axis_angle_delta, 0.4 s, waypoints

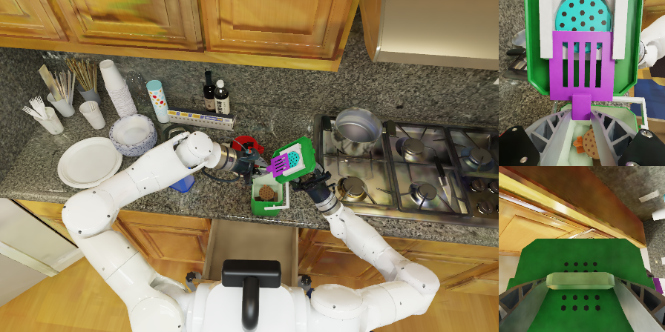R 480 -146 266, 47 63 62, 2 69 -72, 64. L 474 -50 225, 21 -77 -61, -98 -14 -16, 19. Camera -104 6 1113, 55 1 -83, 3 -100 1

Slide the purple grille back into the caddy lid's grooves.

right position: 0.0 0.0 0.0; rotation: -0.36 -0.90 0.24 0.1; gripper: 2.3
left position: -0.2 -2.2 2.2; rotation: 0.18 -0.76 0.62 0.7; gripper: 0.0
